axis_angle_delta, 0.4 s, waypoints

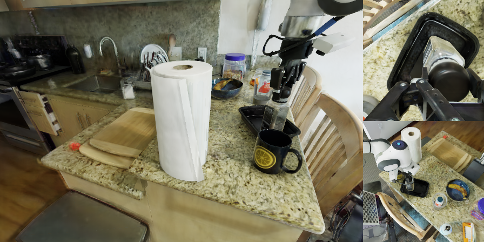R 478 26 157, -1 -1 -100, 4 100 -1, 53. Camera 248 589 388, 69 -50 -52, -60 -80 -3

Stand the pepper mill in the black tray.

position: -0.1 0.2 0.2; rotation: 0.55 -0.80 0.23 0.2; gripper: 3.6
